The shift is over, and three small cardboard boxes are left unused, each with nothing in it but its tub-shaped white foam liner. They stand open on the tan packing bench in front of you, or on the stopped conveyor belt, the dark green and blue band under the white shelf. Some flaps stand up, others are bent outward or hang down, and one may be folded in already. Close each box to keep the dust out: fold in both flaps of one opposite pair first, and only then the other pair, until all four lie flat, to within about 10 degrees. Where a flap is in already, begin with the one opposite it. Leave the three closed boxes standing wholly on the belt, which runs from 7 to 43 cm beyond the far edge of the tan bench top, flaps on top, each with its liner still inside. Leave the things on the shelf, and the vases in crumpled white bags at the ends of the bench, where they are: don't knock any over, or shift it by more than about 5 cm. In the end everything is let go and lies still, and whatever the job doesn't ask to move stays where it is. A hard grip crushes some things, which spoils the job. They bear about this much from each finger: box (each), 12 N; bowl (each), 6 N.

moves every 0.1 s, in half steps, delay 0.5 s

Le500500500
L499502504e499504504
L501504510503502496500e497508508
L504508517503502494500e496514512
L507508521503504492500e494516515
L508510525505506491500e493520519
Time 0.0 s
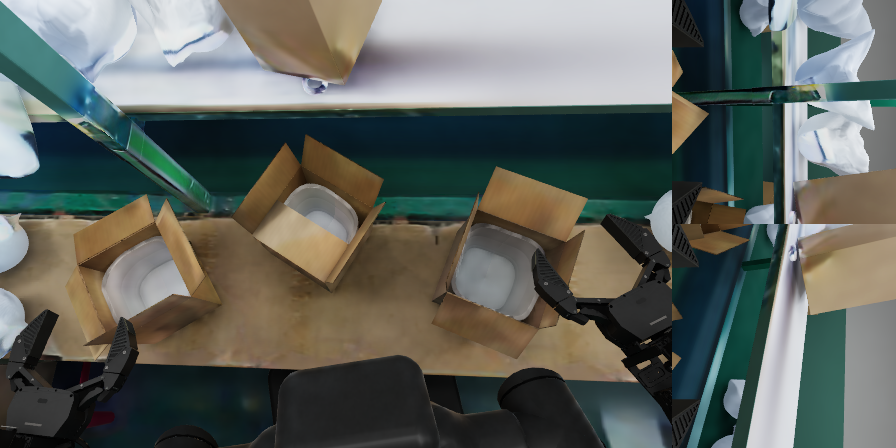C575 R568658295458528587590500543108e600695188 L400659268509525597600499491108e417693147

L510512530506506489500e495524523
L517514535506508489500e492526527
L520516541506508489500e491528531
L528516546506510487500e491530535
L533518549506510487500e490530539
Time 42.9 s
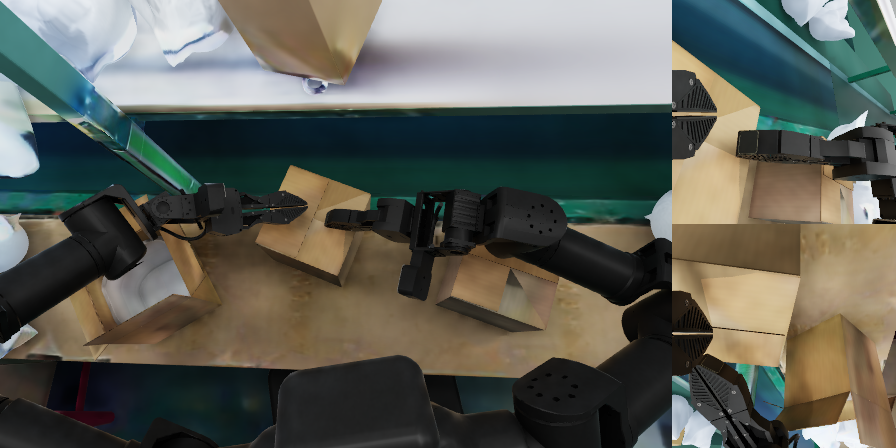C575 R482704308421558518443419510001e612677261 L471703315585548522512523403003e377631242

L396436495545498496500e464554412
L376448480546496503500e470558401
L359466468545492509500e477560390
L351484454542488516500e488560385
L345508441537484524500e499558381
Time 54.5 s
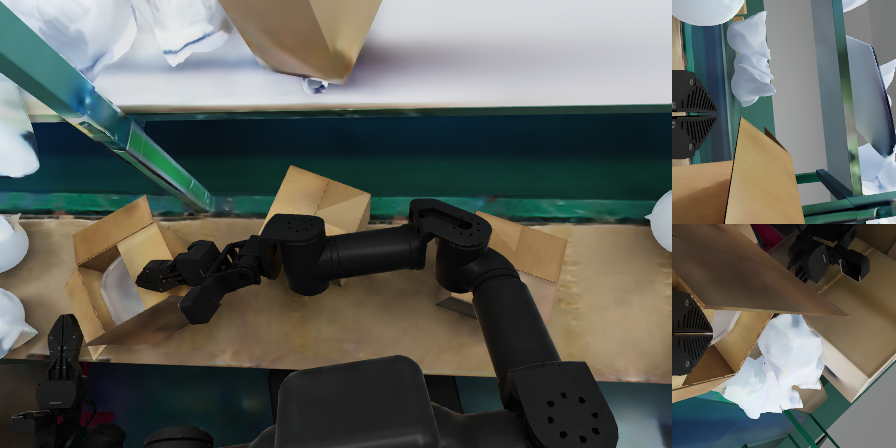C575 R391709281409540490465435567001e539684286 L340734266497486599599509504003e408712179

R502504500
R502504500
R502504500
R502504500 L518500513506504487500
R502504500 L535500523512510475500
R502504500498500498505 L548502531514512472500
R502504500 L546500533514512474500
R502504500 L540490528514512476500
R502504500 L531480523512512475500
R502504500 L519472511512510486500
R502504500 L510470501513506496500
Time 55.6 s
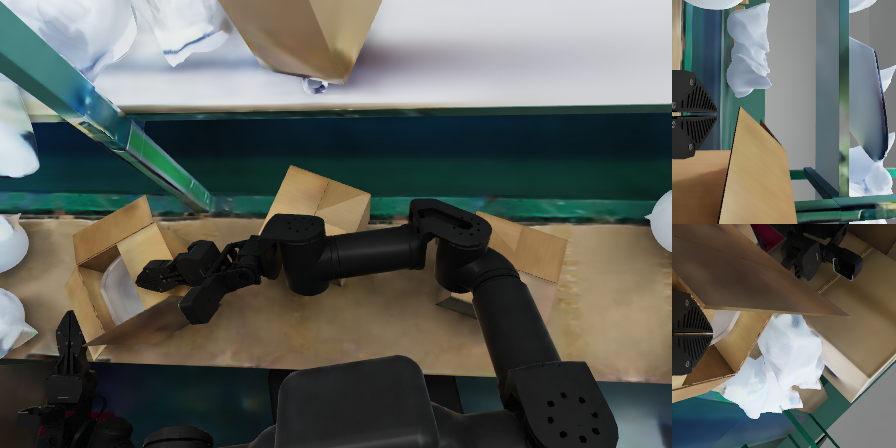C575 R391709280409540490465435567001e539684286 L344734268499481598600497500003e410714180

R502504500 L487456492507502509500
R502504500 L474442486501502520500
R502504500e499486508 L468440483501504524500
R502504500e499486508 L480436487500508526500
R502504502 L487432492500510530500
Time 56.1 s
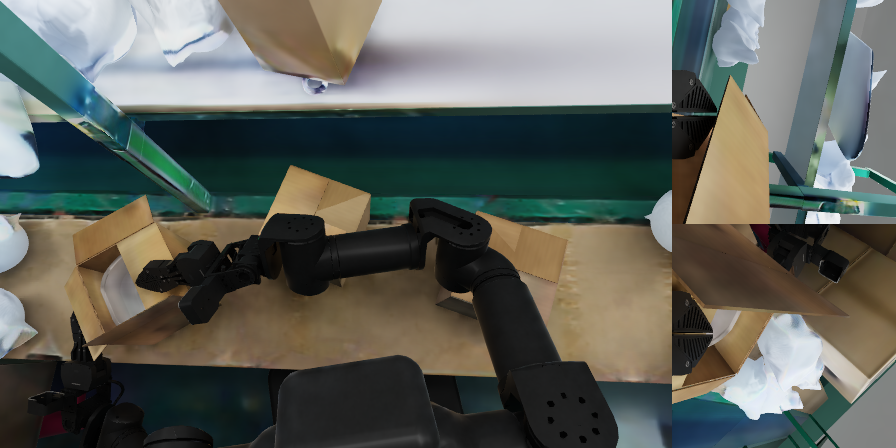C575 R391709280409540490464435568001e539684286 L351730274504470595597480489003e413715180

R502504502 L493444495501508524500
R501504504 L500456500499508518500e473478488
R501504504 L510462503499510518500e473478488
R502504502 L513456506499512522500
R502504502 L513458508499512520500
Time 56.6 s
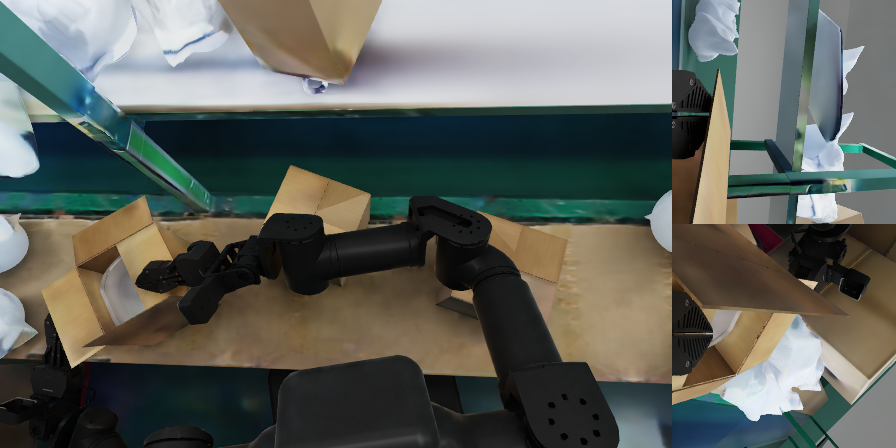C575 R391709280409540490464436568001e538683287 L347717271514470594599497484003e406712179

R501504504 L519460511499514522500
R501504504 L526464514499514522500
R502504502 L530466516497516522500
R502504502 L530468514497516522500
R502504502 L532476517495518521500
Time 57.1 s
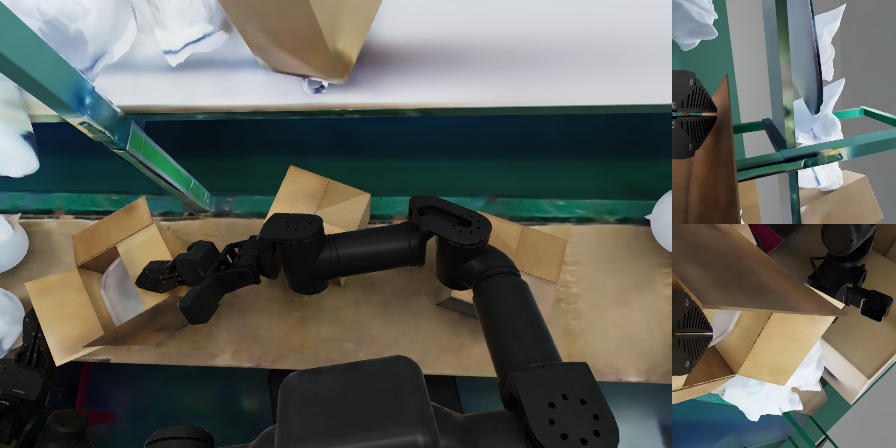C575 R391709280409540490464436568001e538683287 L348706272527474593596515476003e399707177

R502504502e501488508 L538486520493518521500
R502504502e501486508 L539490522491518521500
R501504504 L541490522491520521500
R501504504 L540498520487522522500
R501504504 L536506519484522524500
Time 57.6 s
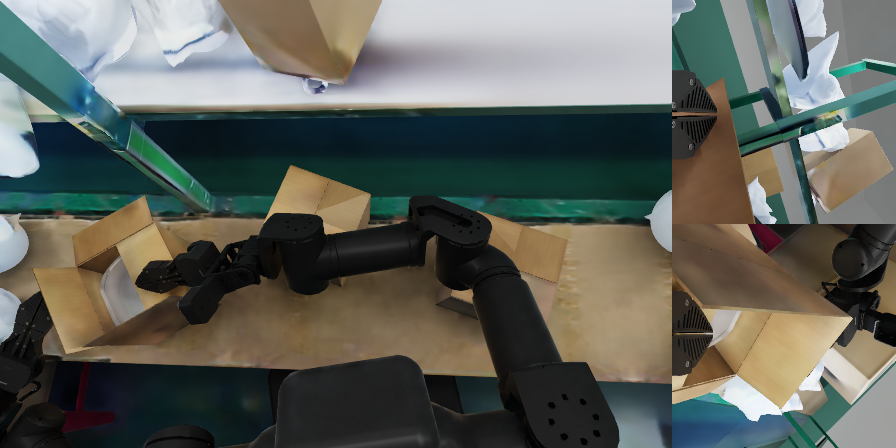C575 R391709280409540490464436568001e538683287 L354698275543483589588531463003e393702178

R502504502 L534510517482522526500
R502504502 L536512517480524525500
R502504502 L532518517481522519500
R502504502 L528524514482518514500
R502504502 L527528512480516511500e472462512
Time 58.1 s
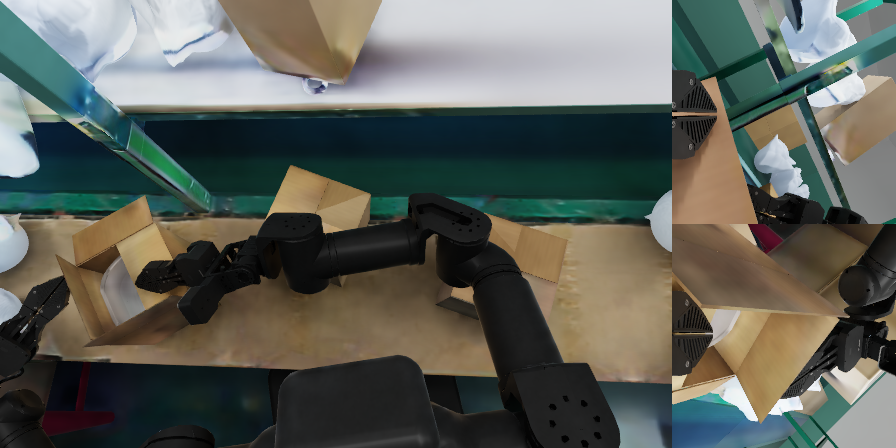C575 R391709280409540490464436568001e538681288 L363696280559501581573543446003e386696180

R502504502 L527526512480516511500e472458514
R502504502 L526538516477514509500
R502504502 L524548518475510506500
R502504502 L514534512483506506500
R502504502 L509520507490504503500
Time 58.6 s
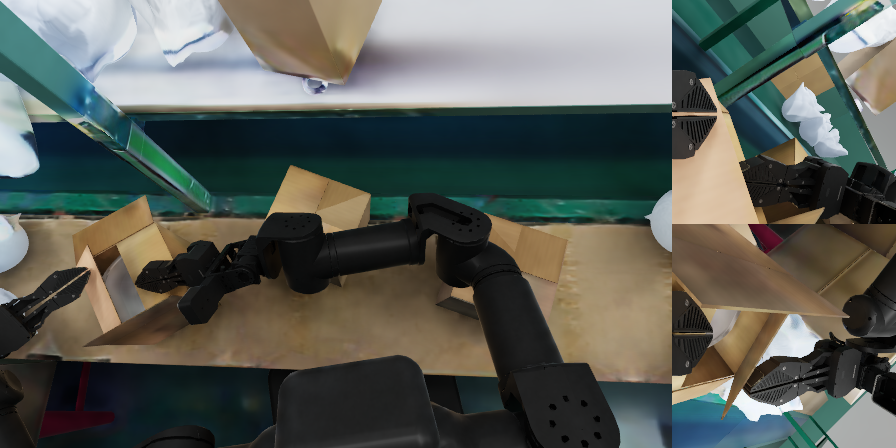C575 R391709280409540490464436568001e538681288 L371700285570524567554544428003e378688184

R502504502 L507518507490502503500
R502492502 L503512505494502501500
R502482502 L502506502
R502476502 L500502500e494486499
R499472504 Le494484497
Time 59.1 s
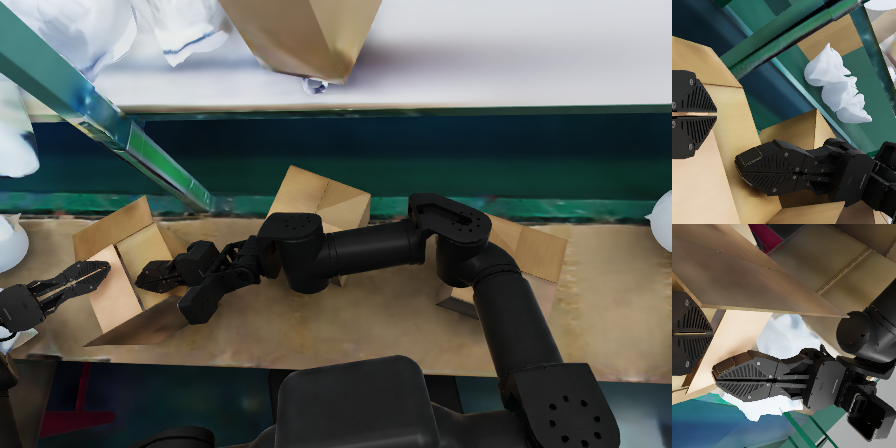C575 R391709280409540490464436568001e538681288 L376707288574539555543535417003e373681188

R497472504 L500504498
R498474502e501480510 L502504498
R498476502e501480510
R497476504
R500478502
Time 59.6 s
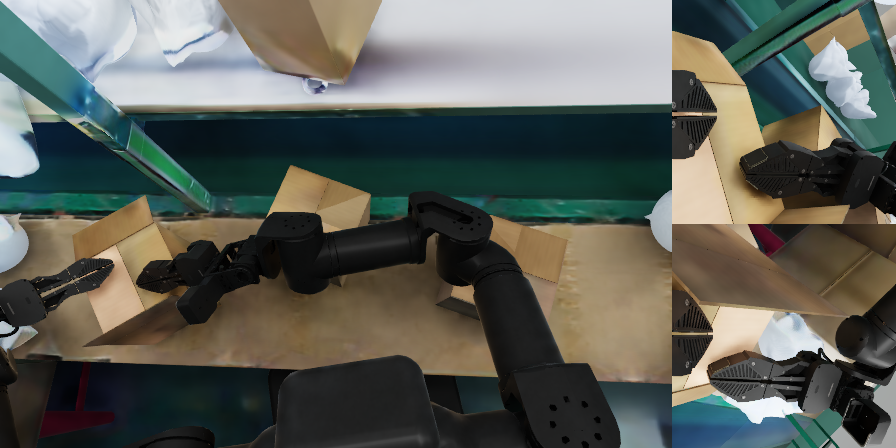C575 R392708280410542490463437568002e538680288 L376709289574541553542532415003e372679190

R500478502
R498482502
R498486502
R498488502
R498488502
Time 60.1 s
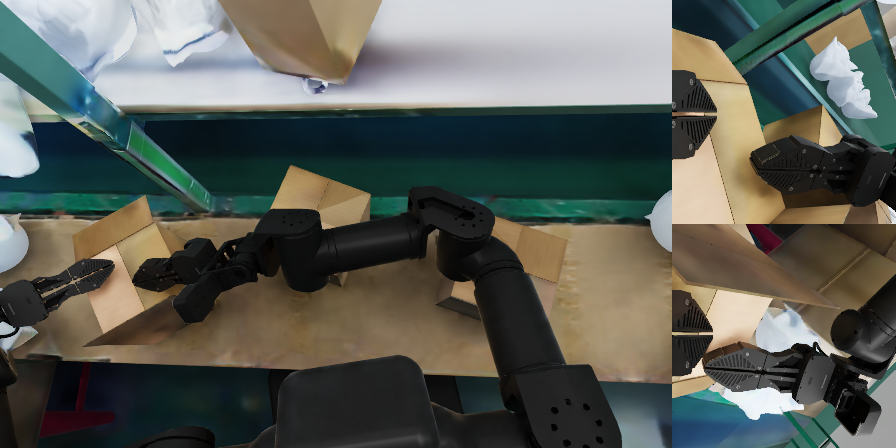C575 R392705280410542490463437568002e538678290 L376709289574541553543532415003e372678189

R498486502
R498490500
R498494500
hold
hold
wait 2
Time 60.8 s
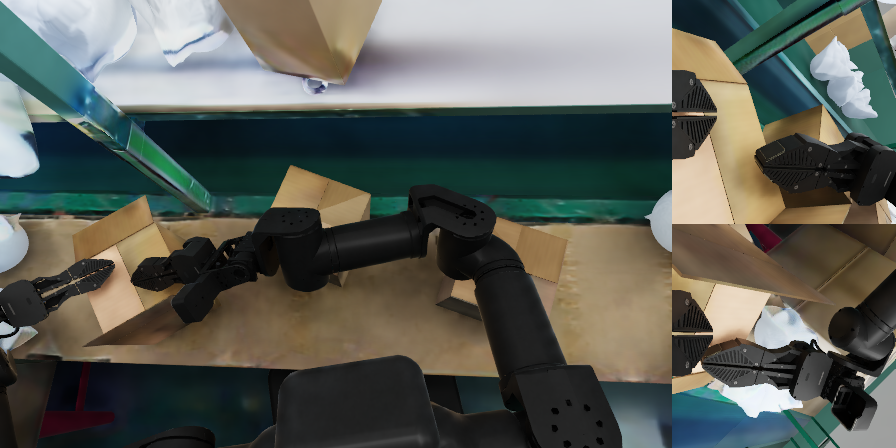C575 R392704280410541490463436568002e539677290 L376709289574541553542532415003e372678189

R520504505510504503500 L500502500
R537510507519508507500 L500506500
R548520505521508505500 L500504500
R548520503521506505500 L498504500
R550518503518506505500 L498504500
R550518503514508504500 L498504500
R558524490505508505500 L498504500
R564530477497510504500 L498504500
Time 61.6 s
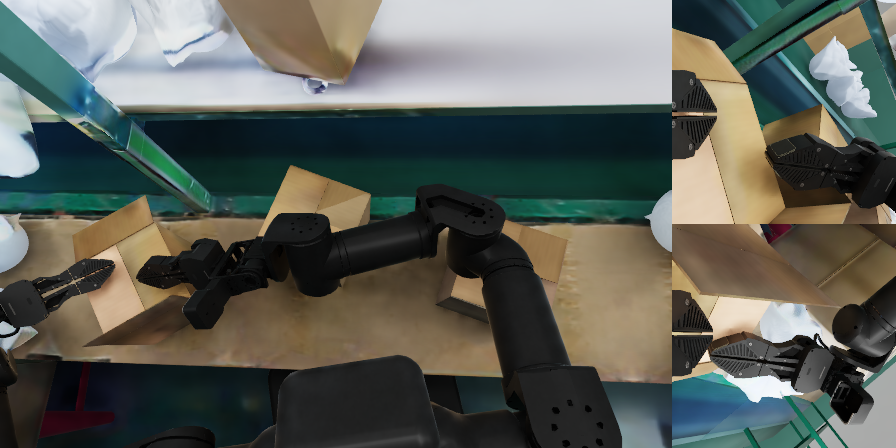C575 R396703282408538497469429563002e543677291 L377709289574541553542532415003e372678189

R552530479494508501500
R537524479492504499500
R535522485490506497500 Le496490497
R533526481489504494500 Le496488497
R528530474487502492500 L500504498
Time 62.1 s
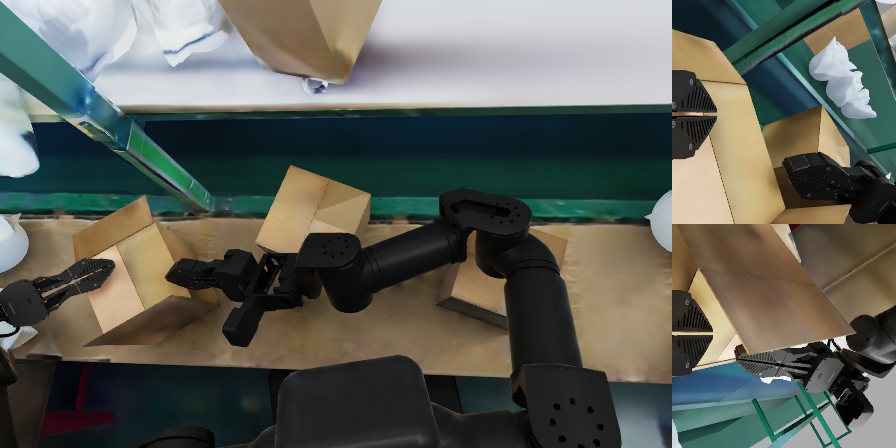C575 R409707283406533508477420556002e555679291 L376709289574541553542532415003e371678190

R518532474489502490500
R509530469491502491500
R495536465495500489500
R484542457498498486500
R482546457500498486500
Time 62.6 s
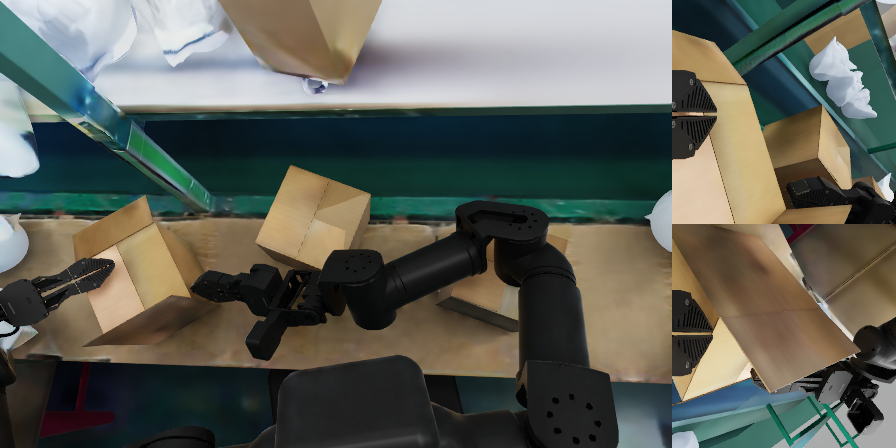C575 R418713278407536510478425563002e562683288 L376709289574541553542533415003e371677190

R482546459502500486500
R475556462506498485500
R467558461510494487500
R478544473510494489500
R481522505507500495500
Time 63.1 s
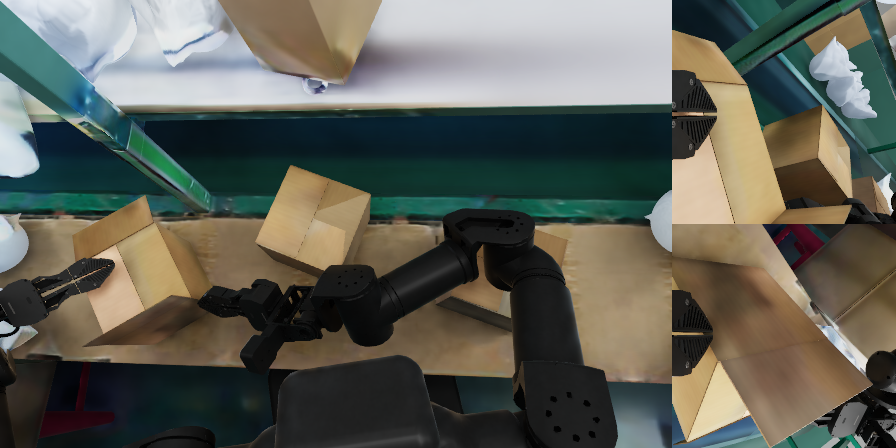C575 R418721271411545510472431566002e557686287 L376709289574541553542533415003e371677190

R477504535508506503500e487512490
R489500545505508505500e505514491
R507502535500508502500
R514500544500508502500
R514500546502508502500
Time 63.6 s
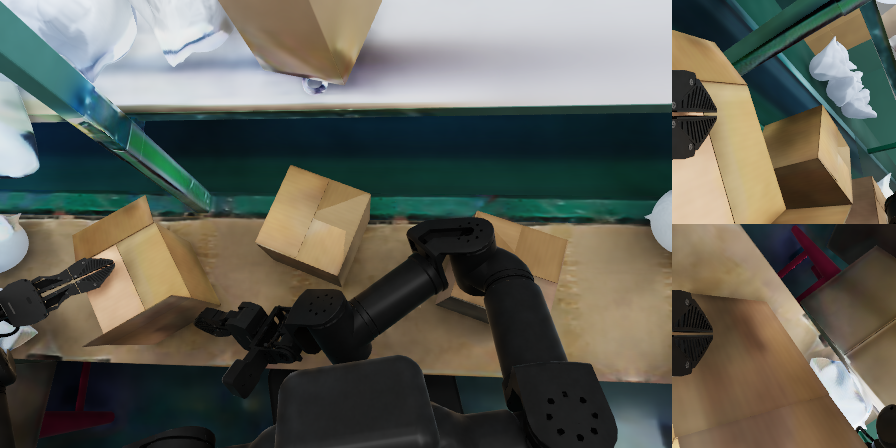C575 R412733263416554510463430562002e546688285 L376709289574541553542533415003e371677190

R516500547501508504500
R516498547501508504500
R511500548504508501500
R505500547506508499500
R505498547506508499500e504502499
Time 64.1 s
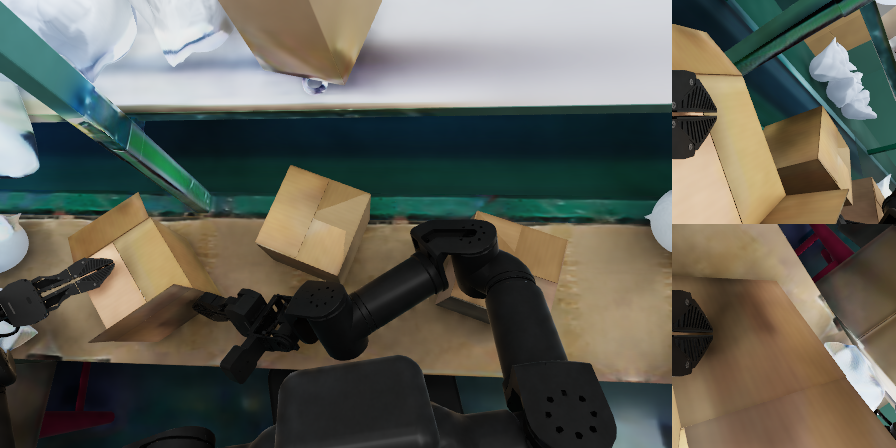C575 R412733272415551516468428562002e547689284 L376709289574541553543533416003e371677190

R505496549506508499500
R508500546505506497500
R506500545507506497500
R521472525502500502500 Le496490497
R535450499495492507500 Le496488497
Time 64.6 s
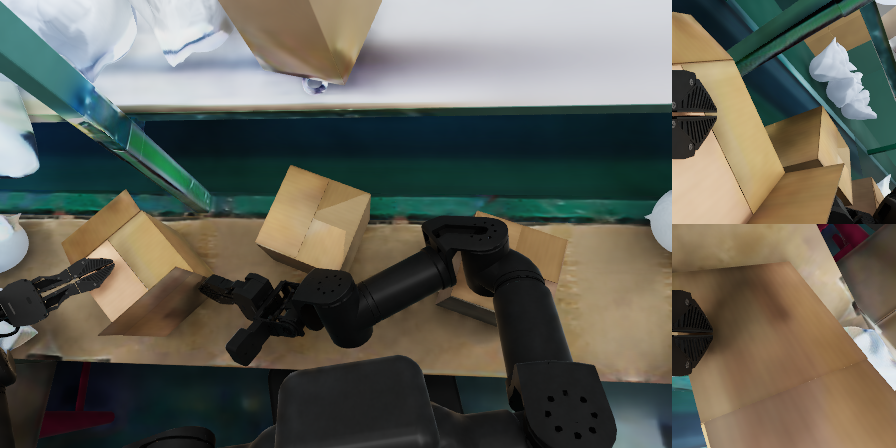C575 R414732282416549522473426561002e551689285 L376709289574541553543533416003e371677190

R525460494495492505500
R502460486493494507500
R484448469486490510500
R481436465484488514500
R482438469484490514500
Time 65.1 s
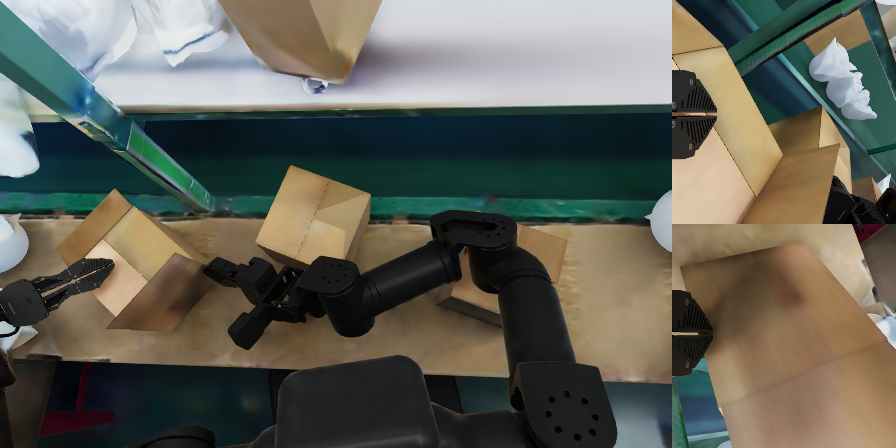C575 R417729289416549525474425560002e553687286 L376709289574541553543533416003e371676190

R482440469484490512500
R482444469486490512500
R489464480491494509500
R491474480491494505500
R491474480491494505500
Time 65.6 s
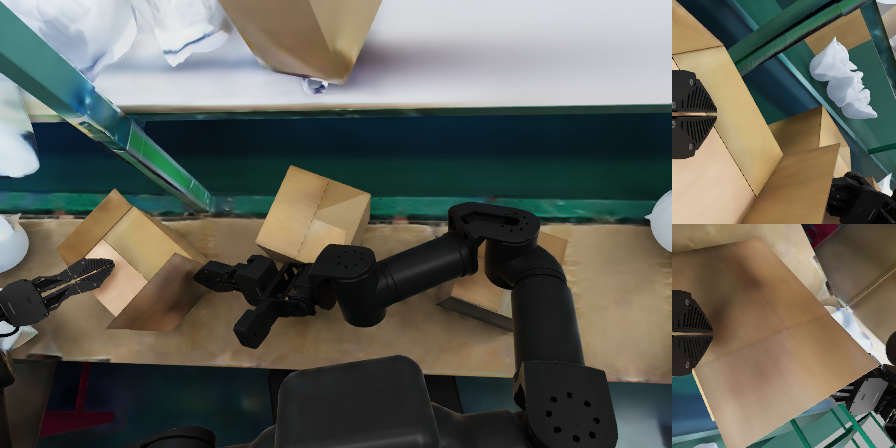C575 R416716283410543513475429565002e559685288 L376709289574541553542533415003e370675190

R490470482493494507500
R492478485493494505500
R494484489495496503500
R495488491495498503500
R495490491
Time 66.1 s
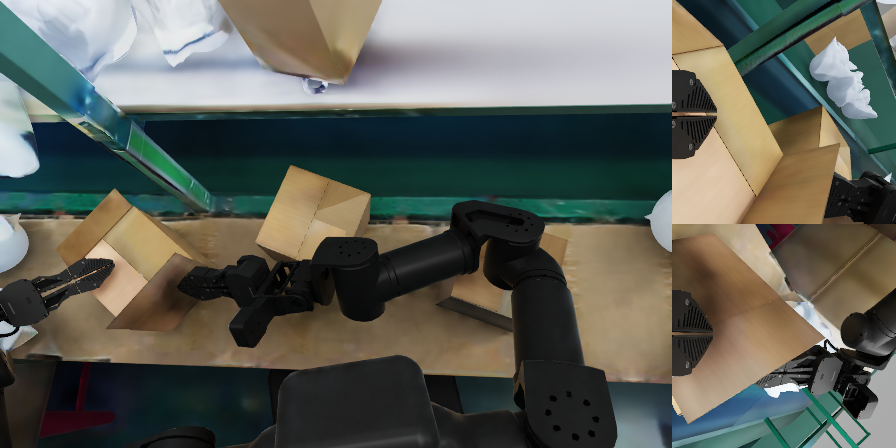C575 R413705278407536503476433571002e559685288 L376709289574541553542533415003e370675190

R495492491496498501500
R495492493
R497494493498498502500
R497494493498498502500
R499496494
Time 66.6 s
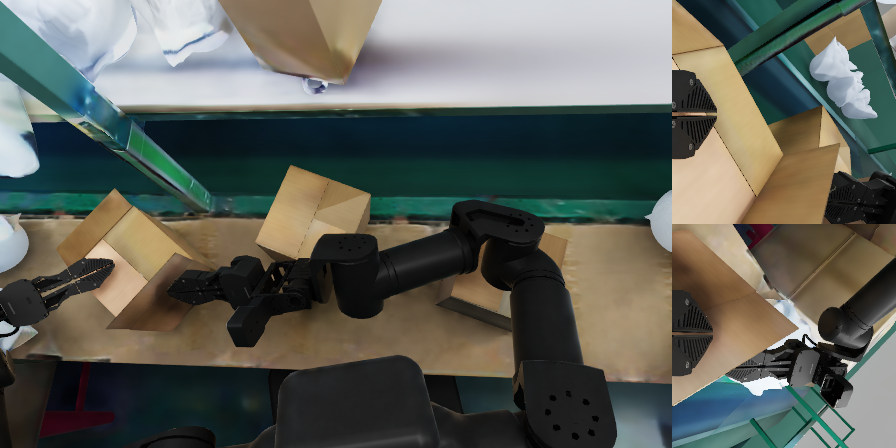C575 R411700275405532498476435573002e559685287 L376709289574541553542533415003e370675190

hold
hold
hold
hold
R489500492490494501500
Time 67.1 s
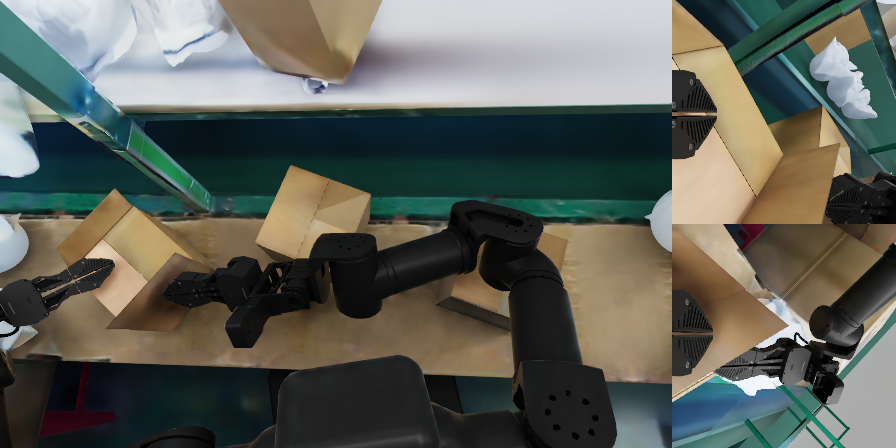C575 R410697274405531496476436573002e558686287 L376709289574541553542533415003e370675190

R479498489482490501500
R475498494479490503500
R475498492479490503500
R480500497486494502500
R484500502494500501500
R482500510
R478500515500504500500
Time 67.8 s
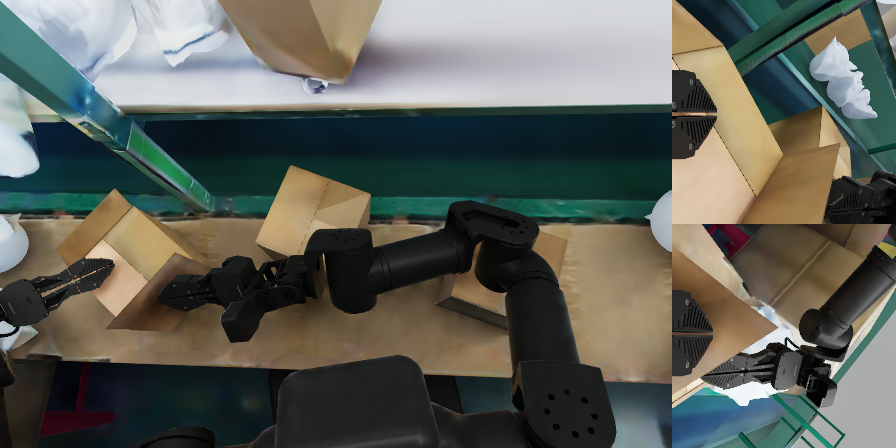C575 R408697271405529488473443577002e556687287 L376709289574541553542533415003e370675190

R463502533502508502500
R449504545503512505500
R455506544504512503500
R460520537504508501500e465488503
R460530539506508499500e464488501
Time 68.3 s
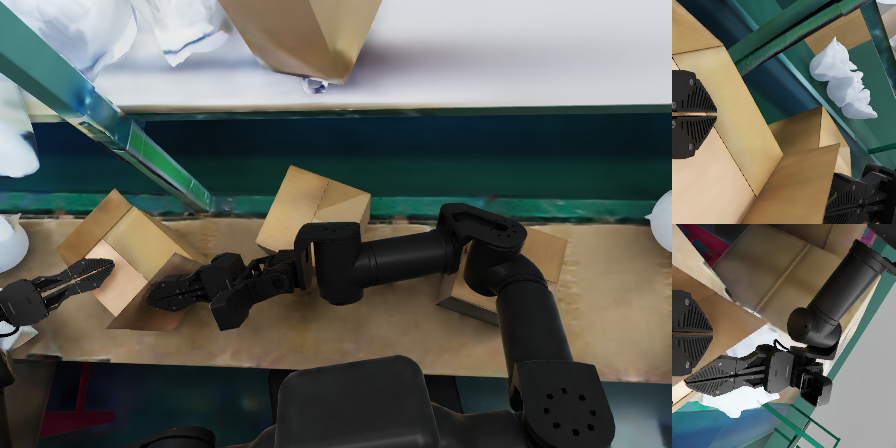C575 R403697271405527483471449581002e551688285 L376709289574541553542533415003e370675190

R471550536507508493500
R480554525507504493500
R490538515505502495500
R496528512499502494500
R499524510495502493500
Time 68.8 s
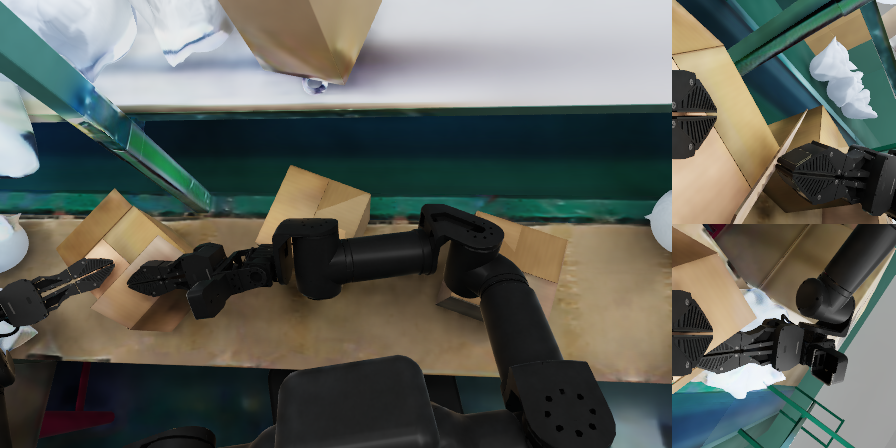C575 R392698279404525491478447582002e543688285 L376709289574541553542533415003e370675190

R499522510495502495500
R499516510
R501510504e499490508 L500490498
R502508502e499486510 L500480498
R501506504 L502474500
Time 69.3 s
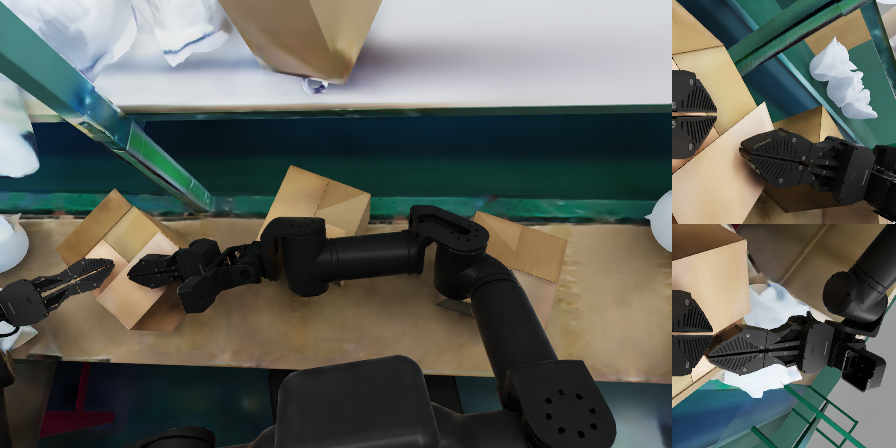C575 R388707283405529494478446581002e538687284 L376709289574541553542533415003e370675190

R501504506 L501472504
R501504506 L501476504
R501504504 L501478504
R501504504 L502478502
R501502504 L502478502
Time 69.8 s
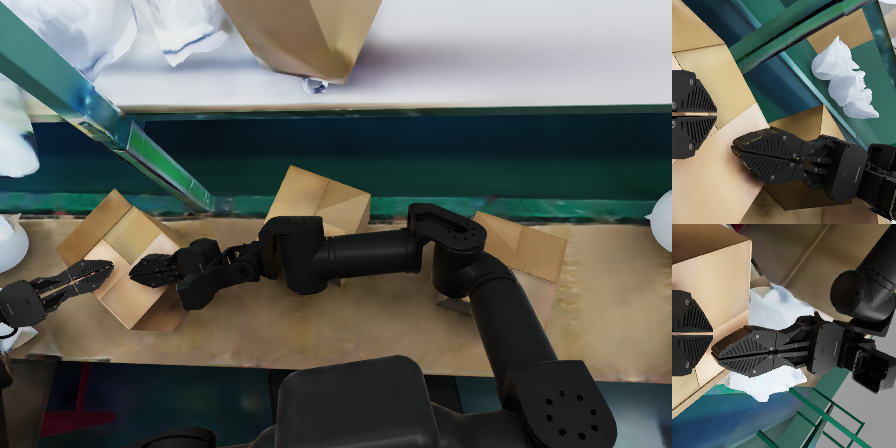C575 R388709284405530493478448582002e537686284 L376708288574542552543531415003e370675189

R502502502 L501478504
L501480504
L501484504
L504488503
L504490503
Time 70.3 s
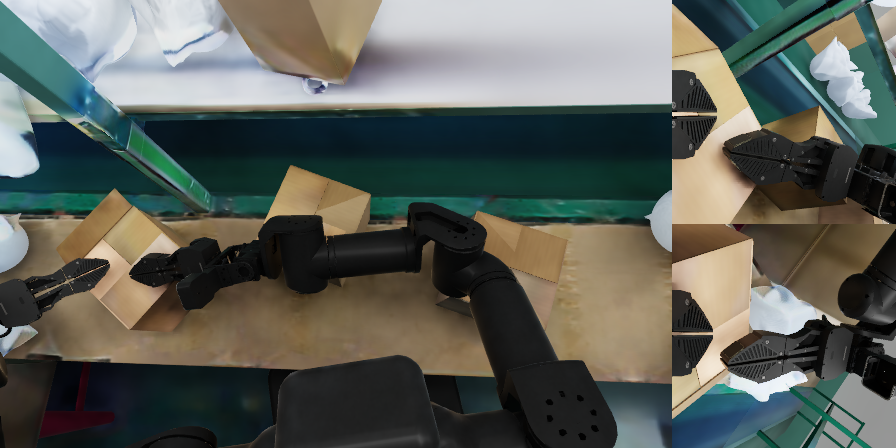C575 R388709284405531494478448582002e537686285 L376705288574542552543531415003e370674188

L501490504
L501490504
L502492502
L500494502
hold
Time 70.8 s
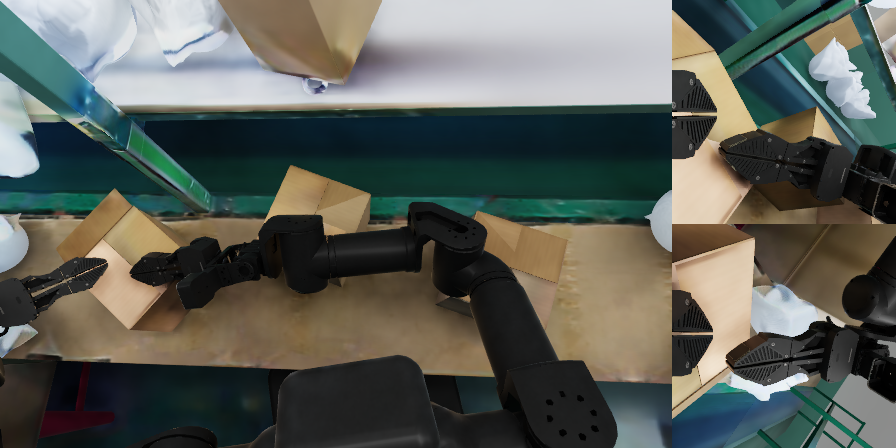C575 R388709284405531494478448582002e537686285 L376704288574542552542531415003e370674188

hold
hold
hold
L482502495509496505500
L465504491520492513500
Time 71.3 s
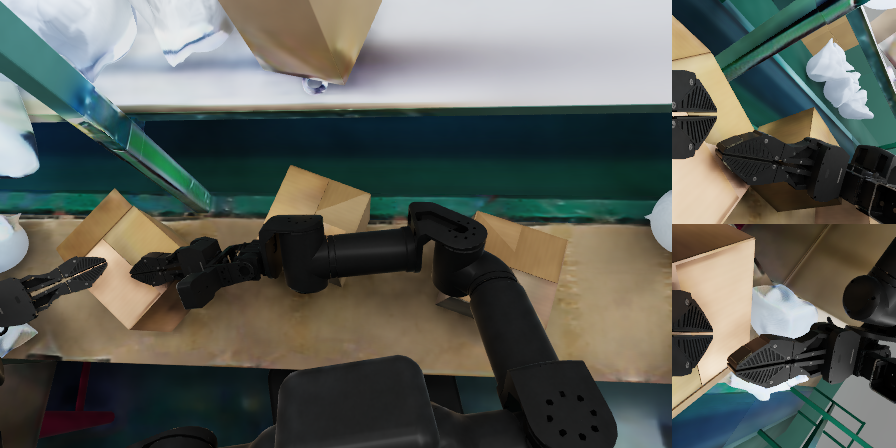C575 R388709284405531494478448582002e538686285 L376702289574541553542532415003e370674187

L453506487524488514500
L453504489524490514500
L453506489524490514500
L455506489524490514500
L453510491523486509500
L452512497523482507500
L452514499523480505500
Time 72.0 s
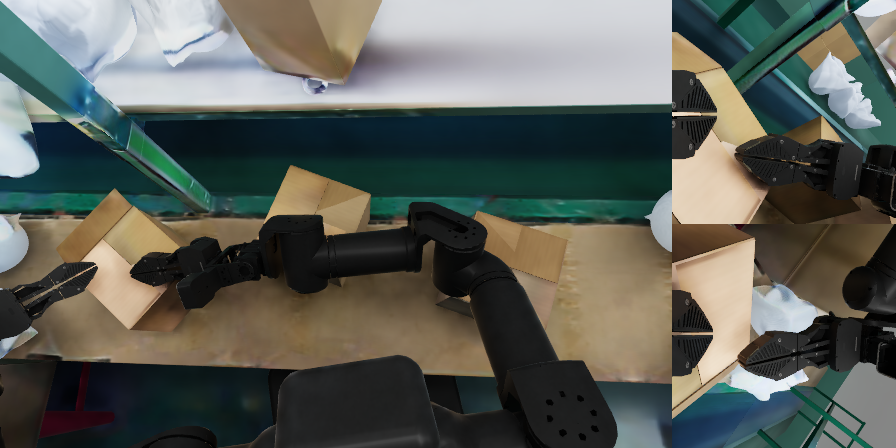C575 R388709284405531494478448582002e538686285 L370703287568540561543546422003e372677186

L452512497525480506500
L455522502520476499500
L458532508516474490500
L463538507514474486500
L462538509514474486500
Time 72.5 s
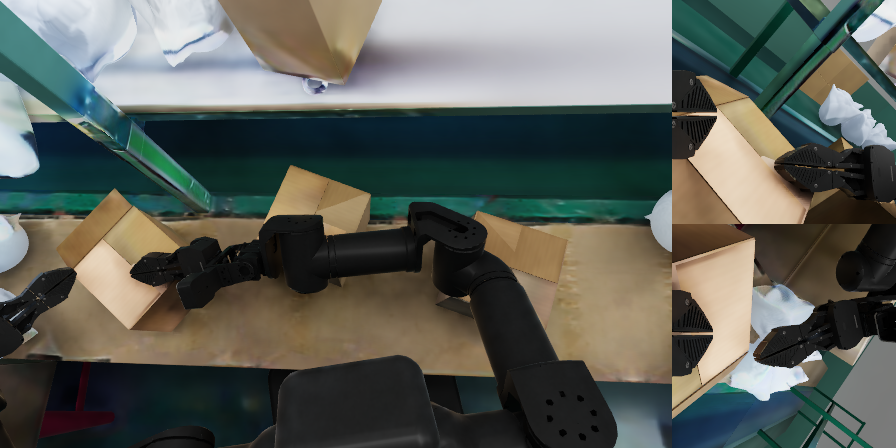C575 R388709284405531494478448582002e538686285 L358705285556531576545566440003e375684187

L472536510510478483500
L482532512507482481500
L488532512505484480500
L488534512505484480500
L491536517505484479500
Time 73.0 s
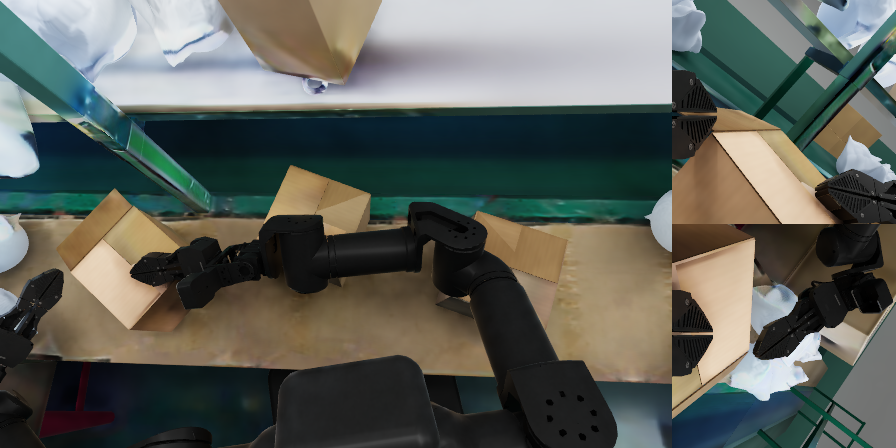C575 R388709284405531494478448582002e538686285 L347711286539515591558572463003e380693190

L495536520503486476500
L502532529503490476500
L505526537501492478500
L504522541501492478500
L507518535503494482500
